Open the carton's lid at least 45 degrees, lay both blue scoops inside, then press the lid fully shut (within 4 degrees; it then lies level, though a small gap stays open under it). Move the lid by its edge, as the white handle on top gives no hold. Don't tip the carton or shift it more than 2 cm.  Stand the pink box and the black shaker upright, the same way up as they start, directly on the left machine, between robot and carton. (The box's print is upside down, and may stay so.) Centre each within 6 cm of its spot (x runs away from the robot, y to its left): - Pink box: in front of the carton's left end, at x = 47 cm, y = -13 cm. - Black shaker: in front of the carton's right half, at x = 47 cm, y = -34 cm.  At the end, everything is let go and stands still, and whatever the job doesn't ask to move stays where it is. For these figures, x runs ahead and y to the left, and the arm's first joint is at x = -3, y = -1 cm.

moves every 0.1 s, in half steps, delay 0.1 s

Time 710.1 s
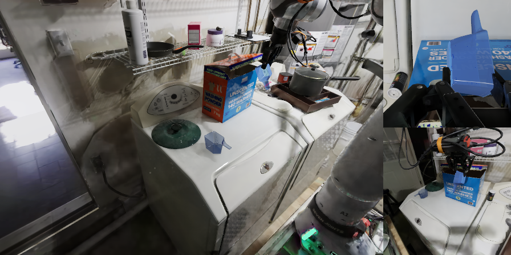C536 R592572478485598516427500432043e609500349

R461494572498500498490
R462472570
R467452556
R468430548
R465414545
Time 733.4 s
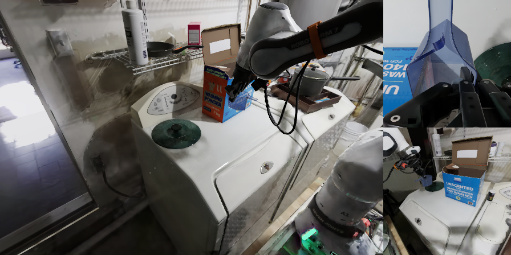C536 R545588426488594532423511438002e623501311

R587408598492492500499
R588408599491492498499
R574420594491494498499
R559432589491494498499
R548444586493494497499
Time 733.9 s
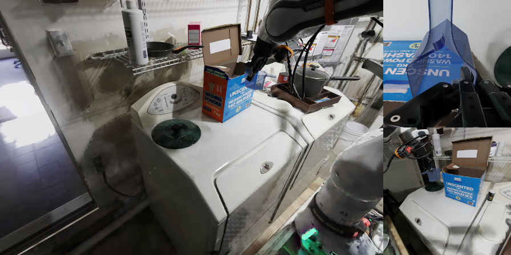C536 R564572441488595530423510437002e624501314

R528462570493494497499
R521468577493494497499
R517468586494494499499
R520466600494494499499
R516472589494494499499
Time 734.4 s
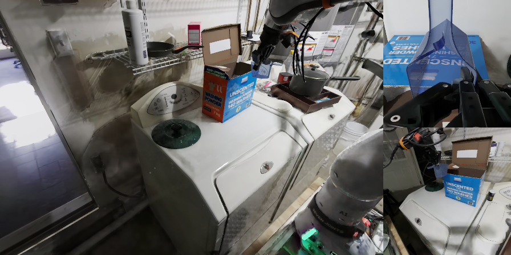C536 R571565452489595529424510436002e621500321

R507480595493494497499
R494486604493494497499
R488488613493494497499
R487490599493494497499
R484494604495494497499
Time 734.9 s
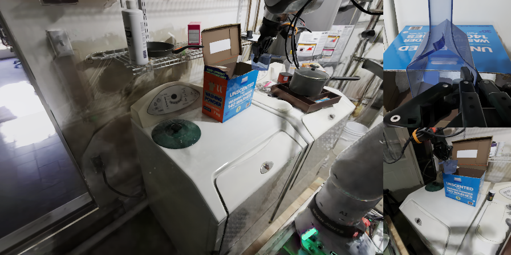C536 R573561465489596527424510435002e615499332

R479496607496494499499
R476496614496494499499
R479498599496494499499
R478498603497494497499
R477498608497494497499
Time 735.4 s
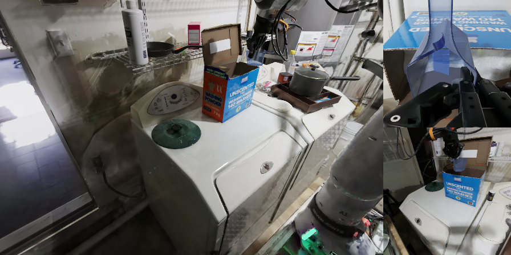C536 R571561480489596526424509435002e607500347

R474498616497494497499
R479500599497494497499
R478502603497494497499
R475502602498494498499
R475500602498492498499
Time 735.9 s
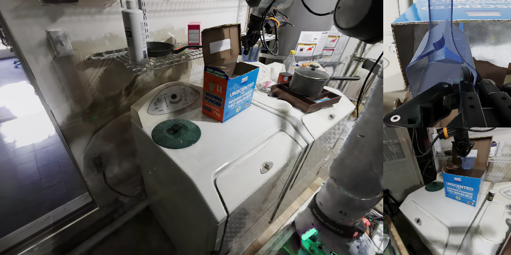C536 R569560495490596525424509435002e600505360

R476500595498492498499
R478502579497492497499
R478510566497492497499
R478514556500492498499
R478516548500492498499
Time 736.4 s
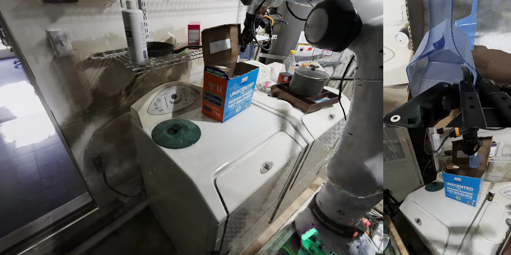C536 R568560506490597524424508435002e595512373

R480516541500492498499
R481516535498492498499
R481514533498492500499
R481514533498492500499
R480516531500492500499
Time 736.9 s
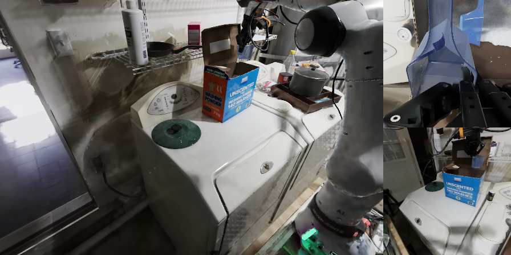C536 R567562511491597524424509435002e593516378

R481514527500492500499
R480512521500492500499
R481510515500492500499
R480508513498492500499
R482508510498492500499
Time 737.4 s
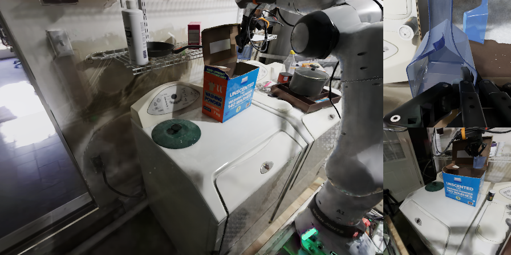C536 R567563513491597524424509435002e593519381

R482508510498492500499
R484508512500494500499
R490506508
R495502505
hold
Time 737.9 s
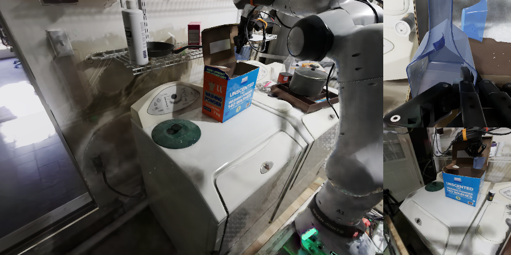C536 R564564515490597523426509433002e592521383

R502496498
R503496497
R502498498
R501500496
R501500496
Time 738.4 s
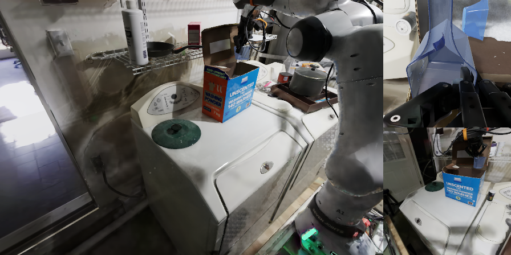C536 R565564515490597523427509433002e592521383

R501500496
R501500496
R501500496
R499500496
R501500496
R501500496
R501500496
R499500496
R501500496
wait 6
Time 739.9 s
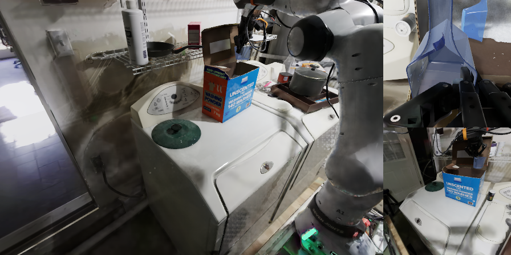C536 R565564515490597523426508433002e592521383

hold
hold
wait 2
R503526505
R506552507
R506578507
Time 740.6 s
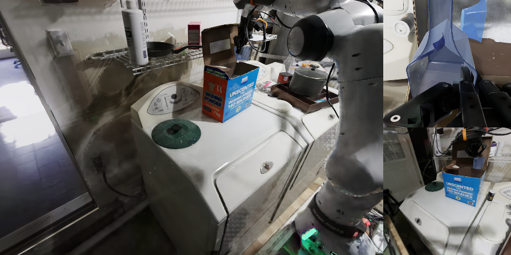C536 R565565515490597523426508433002e592521383

R505594503
R502574500
R501572496
R501572496
R501556496
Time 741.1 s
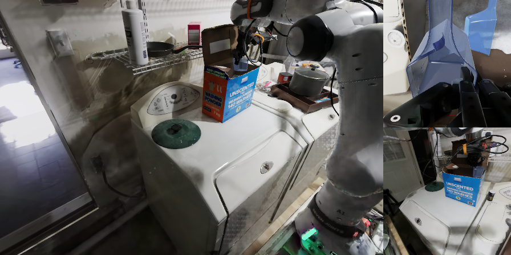C536 R565581516491597523426509433002e591520382

R501560496
R499558496
R498552498
R496548499
R494540501
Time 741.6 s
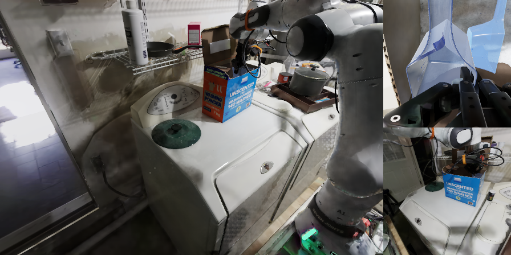C536 R566593515492597523426509433002e590520382

R494532501
R495526505
R499520506
R502522508
R504526509
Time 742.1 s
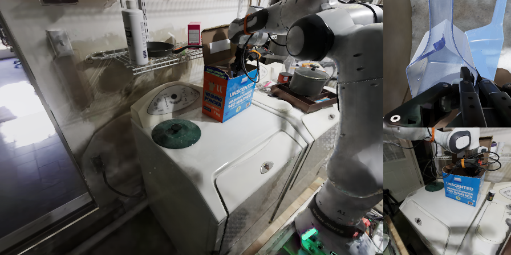C536 R565597514491597523426508433002e590520381

R504530509
R504536509
R506536511
R509532512
R511530514
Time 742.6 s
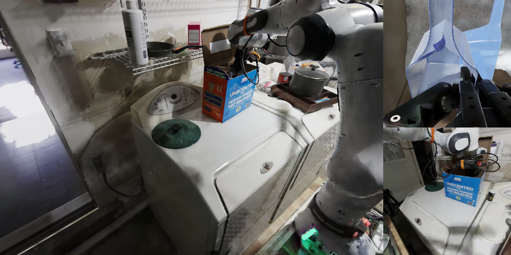C536 R564599513490597523426508433002e590520381

R511528514
R512526516
R512526516502498500529
R512526516502498500529
R512524516502500500526
